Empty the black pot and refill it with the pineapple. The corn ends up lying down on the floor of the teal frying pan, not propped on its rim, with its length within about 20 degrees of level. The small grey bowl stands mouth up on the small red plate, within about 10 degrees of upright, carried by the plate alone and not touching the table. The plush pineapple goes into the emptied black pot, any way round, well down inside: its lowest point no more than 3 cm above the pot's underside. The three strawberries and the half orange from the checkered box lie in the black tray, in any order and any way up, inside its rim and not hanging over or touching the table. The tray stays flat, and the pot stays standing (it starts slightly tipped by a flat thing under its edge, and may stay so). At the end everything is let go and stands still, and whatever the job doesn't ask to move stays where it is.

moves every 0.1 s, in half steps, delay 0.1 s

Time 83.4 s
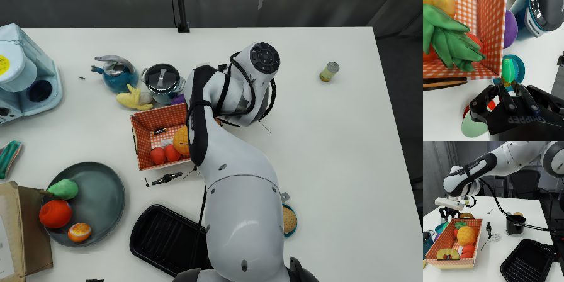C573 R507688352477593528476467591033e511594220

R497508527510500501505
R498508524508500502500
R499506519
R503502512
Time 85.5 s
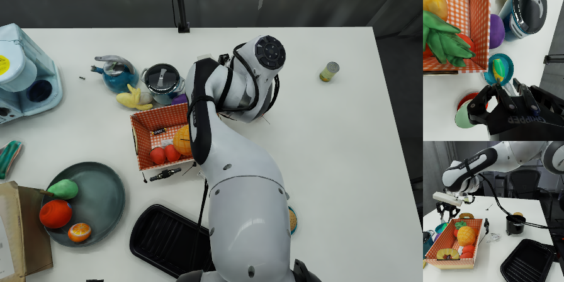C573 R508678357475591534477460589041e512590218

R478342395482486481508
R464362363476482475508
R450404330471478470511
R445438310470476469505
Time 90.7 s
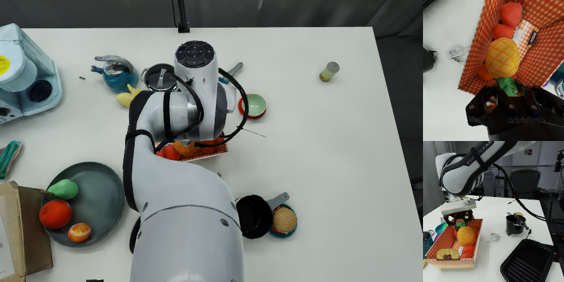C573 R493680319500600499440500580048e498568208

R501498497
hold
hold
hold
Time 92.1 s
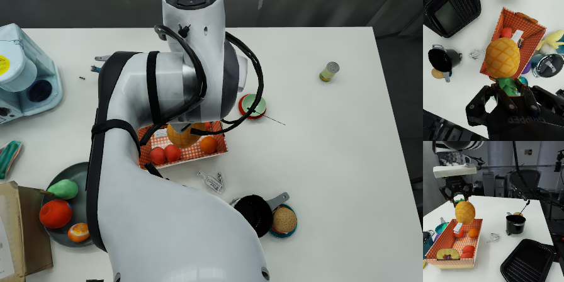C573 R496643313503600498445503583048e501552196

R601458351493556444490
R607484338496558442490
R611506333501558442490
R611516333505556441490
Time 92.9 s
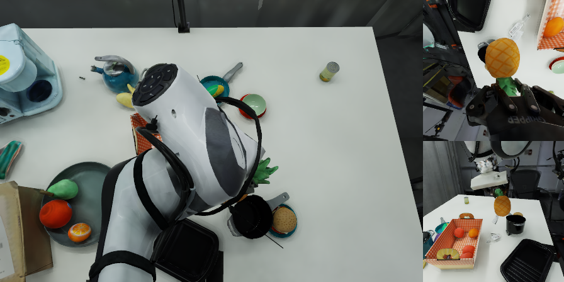C573 R526642270549585481501521598048e503536173

R584518386524540442490
R566510415524532449490
R542494457519520466490
R527480487515512478490
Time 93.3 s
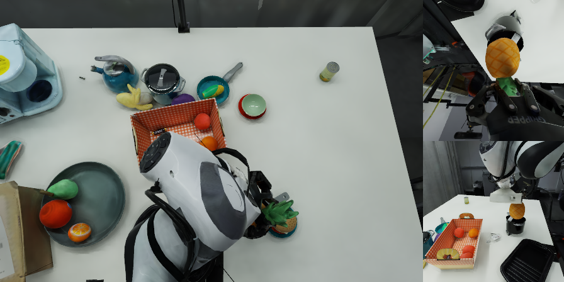C573 R537649250565572476523511597048e506533168

R517472509510506485490
R515468517509504488490
R514468520507504489490
R514470520507502489490
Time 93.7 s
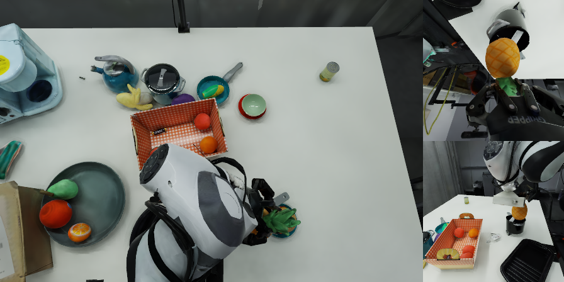C573 R538649248567570476527508596048e506533167

R511474519507502492490
R507482517504502495490
R504490511
R501496506
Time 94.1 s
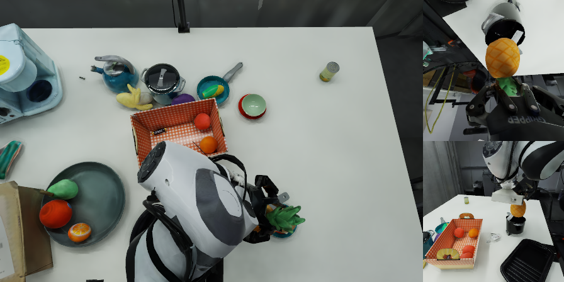C573 R540646249569569477528504596048e506533166

hold
R498504501
R500506500
R500506500
R500506500
R500504500
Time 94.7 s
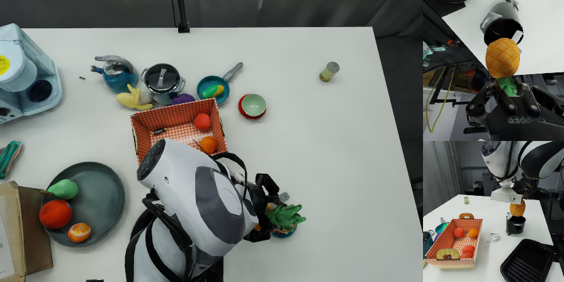C573 R540645250569568477528504596048e506533166

hold
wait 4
R499526505
R501552509
R496572509
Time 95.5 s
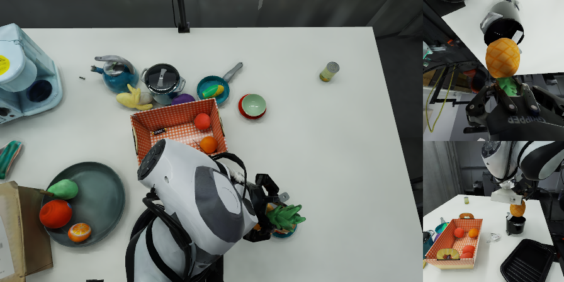C573 R540646250570568477528504596048e505533168

R493586508
R491586505
R490582503
R489572502
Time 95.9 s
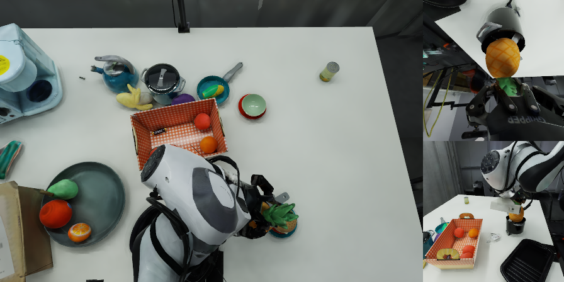C573 R540656251571566477527504596048e501536173

R489562502503502505490
R488556500503502505490
R487554501504502507490
R487552501502502508490
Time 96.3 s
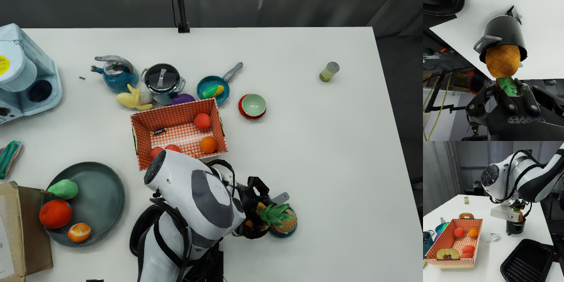C573 R539664251572566477527504596048e498539178

R488550500502504508490
R490540499502504508490
R491530501502504508490
R492520502502502508526
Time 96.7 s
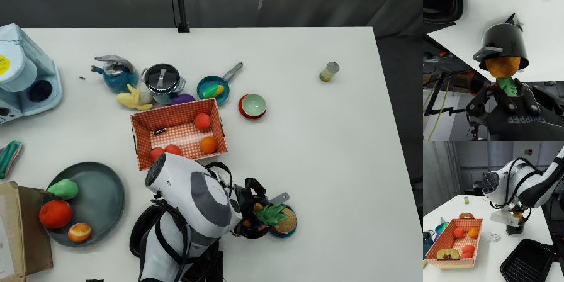C573 R538669251572566477527504596048e496541180

R492516502502502508526
R492514502502502508526
R493514500502502508519
R495512499501502506509
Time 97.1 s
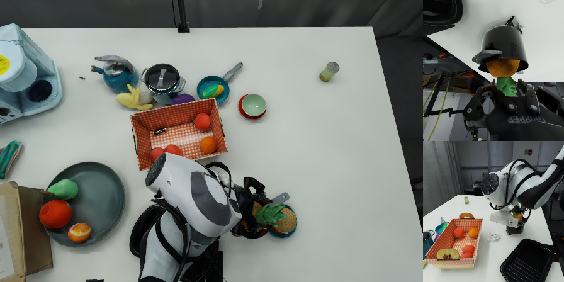C573 R538670251571566477527504596070e496541181

R496508498
R498506497
R498504497
hold
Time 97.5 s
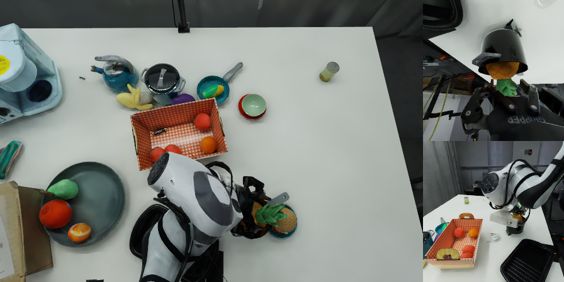C573 R538671252570568477528504596075e497542181

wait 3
R481480504
R460462511
R439434519
R425408523
R419396536500502500500
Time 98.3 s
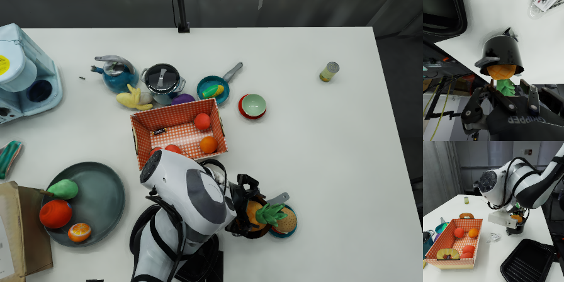C573 R532668253569569478528503596075e496541181

R419394547502504503500
R414426583503508510492
R409458613506510515492
R408498639507512517495
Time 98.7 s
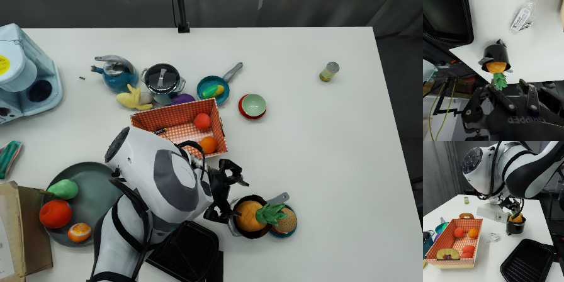C573 R519657262565573480530500595069e495541179

R409530655505512516500
R412556662506516518500
R414568666506520522500
R414570666509524527500
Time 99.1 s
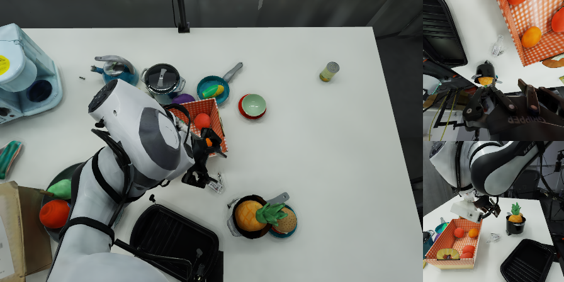C573 R504660282553583481536498593066e490550190

R413566664509526532500
R427552637507522528500
R440540611504518523500
R460522570501510513500
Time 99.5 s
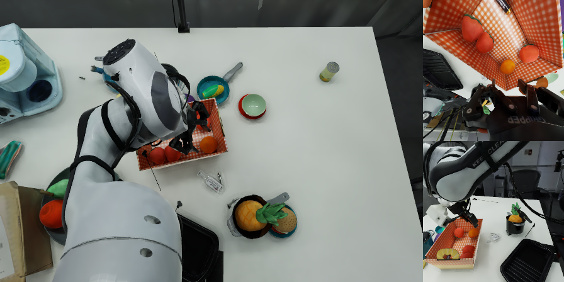C573 R493670304536592482549498587066e488566204

R474510538497504506500
R481500516
R486494504
R487492498
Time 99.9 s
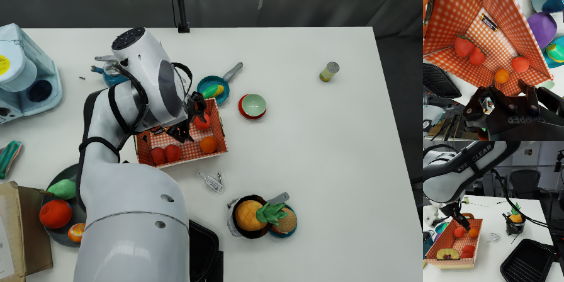C573 R490673311530594483552499585066e489574209

R491492496
R494496497
R497500499
hold
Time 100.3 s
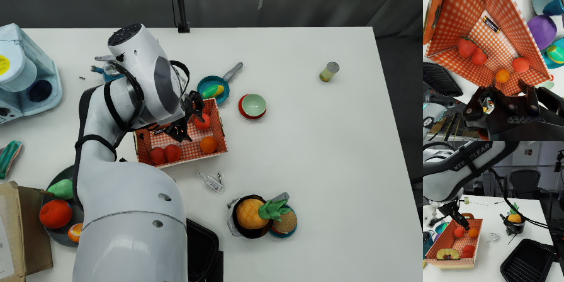C573 R489672310531593481551501586066e489576210

hold
hold
hold
hold
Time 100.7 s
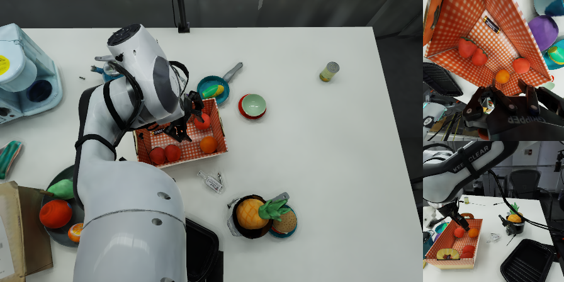C573 R489672311531593480551501586066e489577210

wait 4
R505504493507500505500
R509512488515500510500
R517532481515500510500
R524548470511500507500
R525558467507500505500
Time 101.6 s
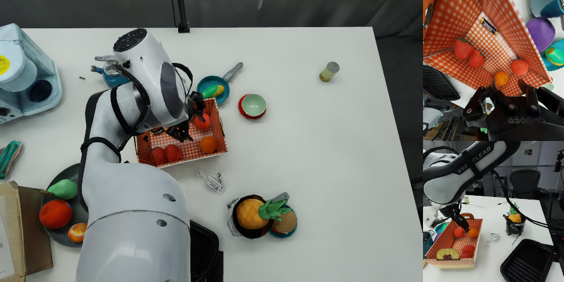C573 R490675311528595485551498586066e489574209

R521562469
R519562473
R517560478
R515552482
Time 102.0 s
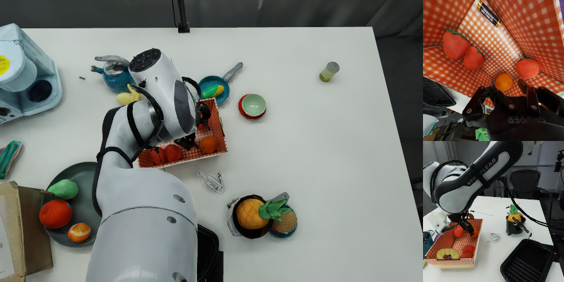C573 R494684308527595486551498586066e490573209

R512546488
R508532493
R502520496
R502512499
